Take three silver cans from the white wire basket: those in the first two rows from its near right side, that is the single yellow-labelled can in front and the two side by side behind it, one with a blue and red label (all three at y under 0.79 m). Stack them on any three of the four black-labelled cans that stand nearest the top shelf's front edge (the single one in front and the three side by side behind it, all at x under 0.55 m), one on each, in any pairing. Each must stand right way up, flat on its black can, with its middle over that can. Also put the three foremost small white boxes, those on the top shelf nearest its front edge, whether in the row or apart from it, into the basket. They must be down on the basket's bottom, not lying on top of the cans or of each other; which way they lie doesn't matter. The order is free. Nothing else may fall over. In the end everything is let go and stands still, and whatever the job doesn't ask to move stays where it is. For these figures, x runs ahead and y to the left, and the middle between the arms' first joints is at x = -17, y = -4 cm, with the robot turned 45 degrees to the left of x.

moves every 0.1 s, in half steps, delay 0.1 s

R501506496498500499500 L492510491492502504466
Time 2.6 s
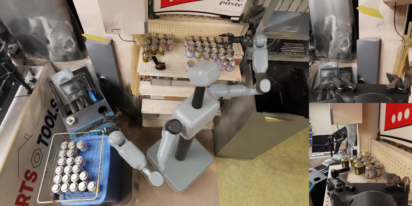C559 R627806584409527532533500594090e699829479 L420841443470526592595500531089e503853321

R502510491498502496500 L484518481487502508466
R502520481494504491500e501458458 L473526470479504512477e496448489
R504528475491504488500e499442444 L469534462472506514494e491436488
R507536470489506484500 L464540458468504513500
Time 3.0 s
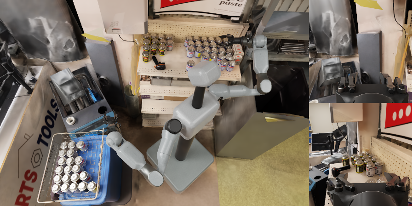C559 R627808581410530532534501594090e700825475 L416845439471535589596510527056e502848320

R507536470492506484500 L464538458469504514500
R507532468494506485500e490444443 L464536461468506516500
R507532468491506486500e486430439 L466536459468506516500e484454501
R510542467488508483500 L467534460468506516500e486454502
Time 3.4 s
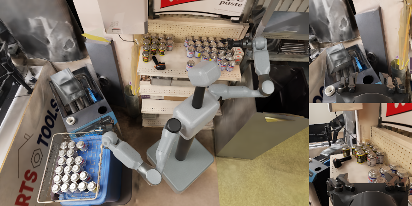C559 R628815574416542534538503592090e698815464 L408855430469553579594529517056e499839320

R506540469489506484500 L466538459465506516500
R506536469491504486500e476438452 L468536463468508516500
R506534469491504486500e470426450 L469534464468506516500
R511542468489506484500 L469534462466506515500
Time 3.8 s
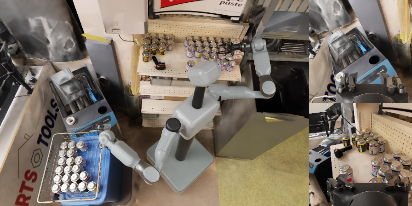C559 R628821569420550533541505591090e695806456 L402862422465566567591542506056e496833321

R507538468491506486500 L471534466468508516500
R507536468494504485500e466442459 L468534463468506516500
R507534468494502485500e459432462 L469536462468506516500
R511540468492502484500 L470536463469506514500e484506508
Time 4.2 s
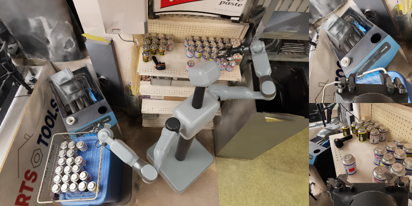C559 R629828562426559532543505590090e690797448 L395869414459576551585552490056e493830322

R507536468494500485500 L470538460468506513500e481512508
R505534466495498486500e472464477 L470536463468506513500
R505534466497496488500e470460477 L472536461466506512500
R508536466497492488500 L472538461467506510500
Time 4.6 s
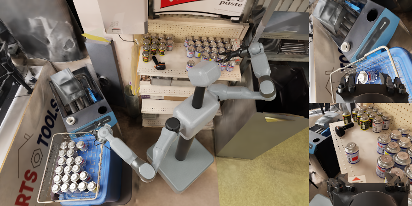C559 R630835555432568529542503590090e685789443 L388878403452582531577556471056e490830324

R508534466497490488500 L472536461467506510500e482510511
R506530469498490489500 L470536457464504511500e479516512
R506528472500490490500 L472536461466502509500
R503522480500494493500 L473534460467502508500
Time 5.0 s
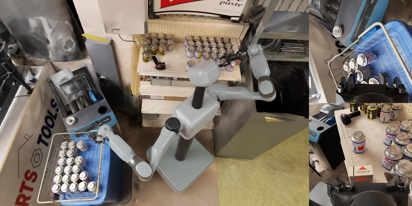C559 R632842549436573524535501594090e682787440 L381885394445583511571553455056e486830326

R502516484501496496500e486486492 L474536455465502506500
R502508491e486484495 L473536452465500504500
R504506495 L474536451465498504500e473514520
R501504498 L473534450465496504500e472518521
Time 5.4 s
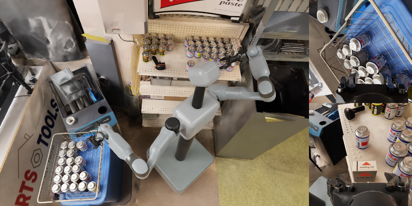C559 R632844547437574523534499594090e681786439 L376890385441581492569545443056e481829329

L475532454466496502500
L474528451466494499500
Re490484503 L478530446465490496500
Re490484503 L479526444466488495500
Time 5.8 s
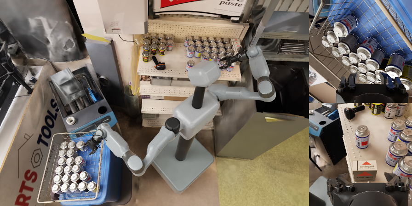C559 R632844547437574523534499594090e681785439 L370896375441575470571530436056e474831334

L480524443465486494500
L479522442465484494500
L481522446466482492500
L482518444466482492500
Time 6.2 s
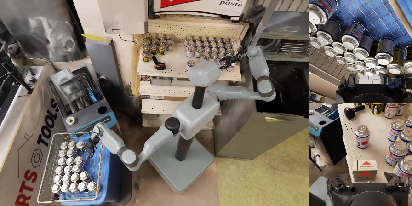C559 R632844547437575523534500594090e680784439 L366900364449567446578511439056e466832343

L483516450470484493500
Re490486503 L489512462481488496500
Re490486503 L491508468485490496500e479490532
L493508470484492495500e478486533
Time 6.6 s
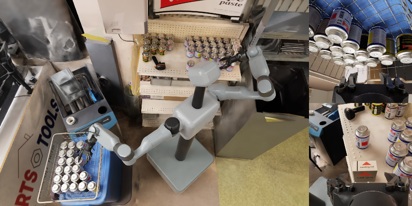C559 R632844547437575523534500594090e679783439 L363904354458557429585496447056e458834353

L489502474484494498500
L493502480488494499500
L495504484491494498500
L498504489494496498500
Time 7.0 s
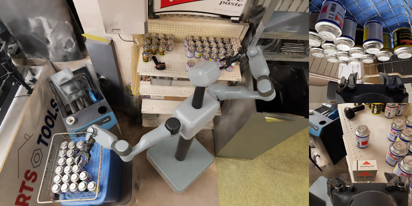C559 R632844547437575523534500594090e679782439 L361904351462552423586490450056e455833358

L498504489494496498500
L497504488494496498500
L497504488492496497500e488490523
L500504487494496498500e489488522
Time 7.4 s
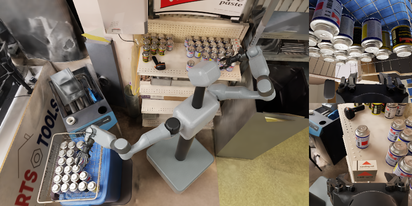C559 R632844547437575523534500594090e678782439 L361905348465549420587487453056e453834361

Re493490502 L495496494
Re493490502
hold
hold
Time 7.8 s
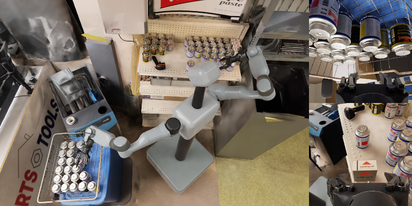C559 R632844547437575523534500594090e678781439 L361905347466547419588486455056e452833364

hold
R490510503498498499500 L502514494496494502500
R480522503 L504528488490486503500
R465538506 L507548478488482503500
R457550508500496500500 L508558469488480503500
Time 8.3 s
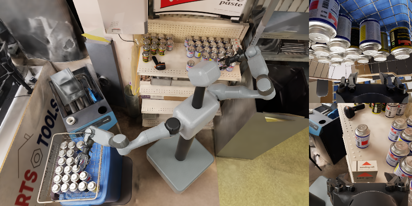C559 R629848548438575523534499594090e678781441 L361911346471544415591486462056e449835372

R455550506 L508554466488482503500e481536583
R466538505 L503540472492490504500e486522562
R475528504 L495524476493498502500
R479524504 L501526478
